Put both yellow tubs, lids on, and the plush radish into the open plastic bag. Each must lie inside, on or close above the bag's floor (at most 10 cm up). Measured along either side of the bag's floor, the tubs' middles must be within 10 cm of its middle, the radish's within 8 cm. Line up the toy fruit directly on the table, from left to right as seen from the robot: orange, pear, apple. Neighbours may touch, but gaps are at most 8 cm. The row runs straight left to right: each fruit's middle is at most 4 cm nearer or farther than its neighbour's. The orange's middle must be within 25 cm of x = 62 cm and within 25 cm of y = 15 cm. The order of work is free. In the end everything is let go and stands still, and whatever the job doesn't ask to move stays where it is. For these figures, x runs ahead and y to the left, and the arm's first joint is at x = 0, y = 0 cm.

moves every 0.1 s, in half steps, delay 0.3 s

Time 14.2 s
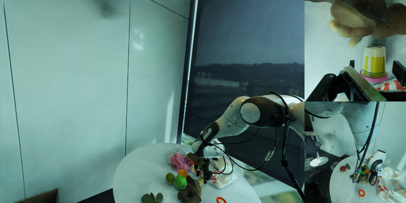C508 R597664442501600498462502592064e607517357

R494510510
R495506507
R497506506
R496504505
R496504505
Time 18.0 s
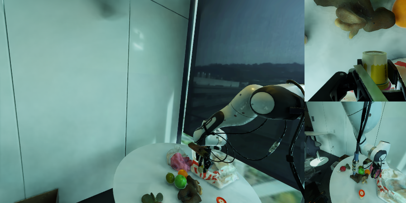C508 R596643443499600500462500593042e609507349

R497504504
R497504504
R498504505
R500504504
R500504504
R500504504
R500504504
R500504504
R500504504
R498502505
R498500505
R508486523502488499490
R517474536502474499490
R533474555500448500490
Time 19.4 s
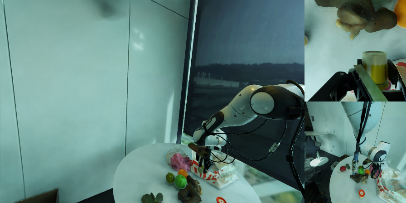C508 R596643443499600499463501593042e609507349

R545478566498426501490
R553488576496412502490
R553498580496406502490
R550504582496404502490
R544510585496402502490
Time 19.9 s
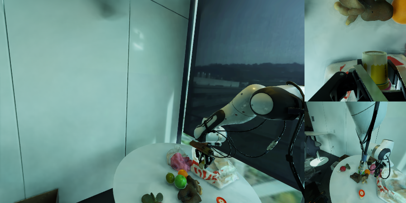C508 R602639452501600501437500578042e613509352

R543514586496402502490
R541516587498402501490
R542526589498400501490
R542536589498400501490
R531576574497426504490
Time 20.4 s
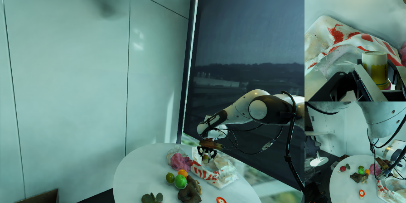C508 R612639466501600500404501529042e620519360

R521614559497450504490
R510628538497472504490
R497626524499482503490
R493596520501488502490
R491564521504490503490
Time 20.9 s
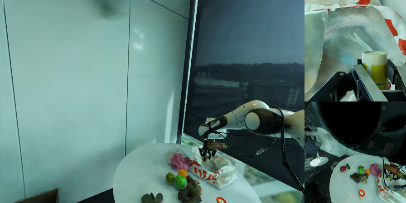C508 R619652477500600499401500488042e625533368

R494536522505492502490
R495520521505492502490
R494510519505492502490
R494508515505492502490
R495508512504492503490
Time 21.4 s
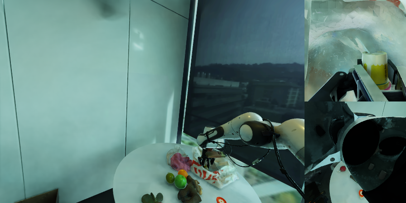C508 R619666477500600498401500487042e625545372

R494508510503492501490
R494506510503492501490
R496506509503492501490
R495504507503492501515
R495504507503492501515
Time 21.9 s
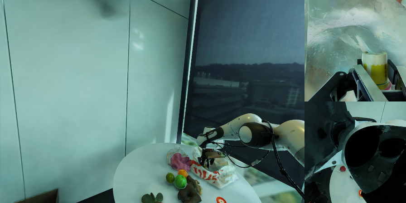C508 R619667478500600498401500486042e625547373

R494504506503494501515
R496502505503496501509
R497504504
hold
hold
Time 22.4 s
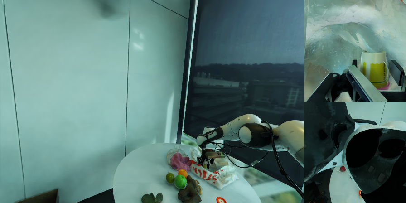C508 R618667479500600499401500483057e625548373

hold
hold
hold
hold
hold
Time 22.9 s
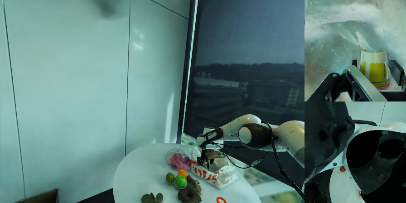C508 R618667480500600500401500483057e625546372

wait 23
R501476497
R501452497
R501408497
R501372493
R497370440496500500517
R492382390494502501517
R485424335491502500513
R481456303492504502500
R479480283494504501500
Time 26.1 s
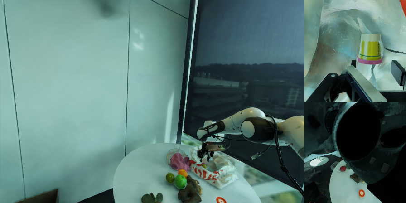C508 R618649481500600503402501482069e625535369

R481494273496504500500
R481496271
R483490277
R482484284
R482480289
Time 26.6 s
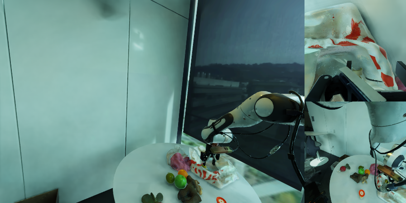C508 R614645451500600500401500483073e624512355

R484486304501504502500
R484492317
R486508350
R488520379
R492526420
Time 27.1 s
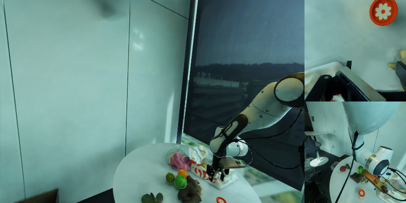C508 R610647417500600498401500484073e623498341

R495530453
R496518477
R498508492
R497504499
hold
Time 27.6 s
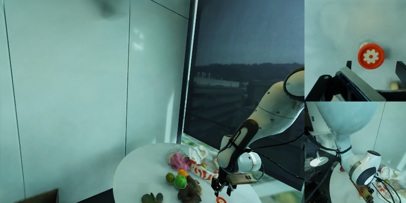C508 R609652401499600499401499484073e623494335

hold
R498520501504502498500
R501538502
R500556500
R503570501
R502570504
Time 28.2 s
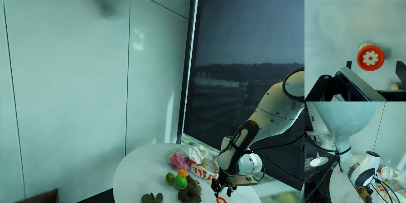C508 R609653402499600500401499485073e622495337

R502564508
R501550511
R501536513
R501524513
R501516513
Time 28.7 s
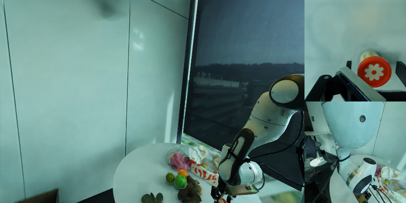C508 R609664400500600500401500486073e621501344

R500510512
R501508511
R500506509
R500504509
R500504509
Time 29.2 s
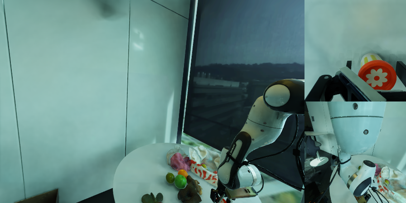C508 R609667401500600500401500486073e620503347

R500504509
R502504508500500500460
R500504504500500500460
R501502502500500500460
R500502500500500500460
R502500499500500500460
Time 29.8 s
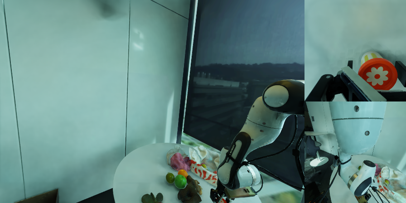C508 R609667402500600500401500486059e620504348

R502500499500500500460
R502500499500500500460
hold
hold
hold
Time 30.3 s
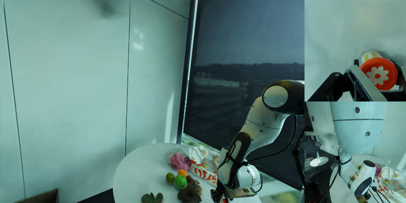C508 R609667402500600501401500485052e620503347

hold
R502472499
R502444499
R502400499
R502362495
R501348486
R501350477
R502390470
R500432466
R500466466494498501490
